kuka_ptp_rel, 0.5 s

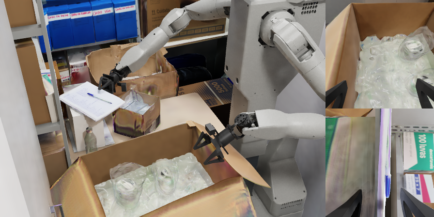R joints -52 -50 82 64 31 27 -30, 744 -244 237, 66 75 -7, 4 5 100, 49. L joints -37 39 17 -131 52 34 -22, 436 405 301, 86 8 -50, 9 -100 1, 89. Camera 905 1509 1391, -22 -78 -59, -96 27 0

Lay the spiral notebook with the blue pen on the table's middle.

R: PTP_REL {A1 -0.13, A2 -0.16, A3 -0.09, A4 0.48, A5 -0.70, A6 -0.31, A7 0.76}
R: GRIP(0.0)
L: GRIP(88.9)
